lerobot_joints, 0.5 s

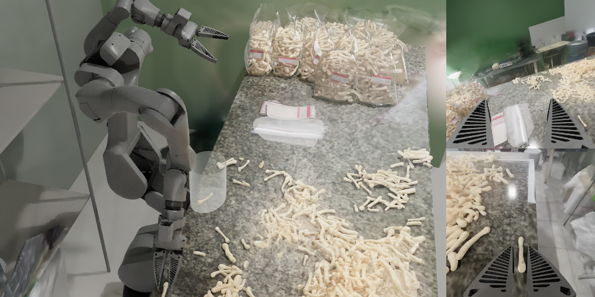R joints 37 -24 -170 -132 -101 64 8, 315 -491 38, 6 -65 -76, -100 -10 0, 26. L joints 136 20 -145 -168 -127 69 -10, 271 335 428, 93 1 -36, -10 -96 -27, 119. Camera 775 -1494 1481, -20 75 -63, 97 26 0
{"right_j1.pos": 36.9, "right_j2.pos": -23.8, "right_j3.pos": -169.7, "right_j4.pos": -131.8, "right_j5.pos": -101.1, "right_j6.pos": 63.6, "right_j7.pos": 8.5, "right_grip.pos": 21, "left_j1.pos": 136.1, "left_j2.pos": 19.9, "left_j3.pos": -144.6, "left_j4.pos": -167.8, "left_j5.pos": -126.6, "left_j6.pos": 69.4, "left_j7.pos": -9.9, "left_grip.pos": 99}

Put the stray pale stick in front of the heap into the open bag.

{"right_j1.pos": 34.9, "right_j2.pos": -24.8, "right_j3.pos": -171.5, "right_j4.pos": -129.8, "right_j5.pos": -103.4, "right_j6.pos": 61.8, "right_j7.pos": 8.4, "right_grip.pos": 24, "left_j1.pos": 136.1, "left_j2.pos": 19.9, "left_j3.pos": -144.6, "left_j4.pos": -167.8, "left_j5.pos": -126.6, "left_j6.pos": 69.4, "left_j7.pos": -9.9, "left_grip.pos": 99}
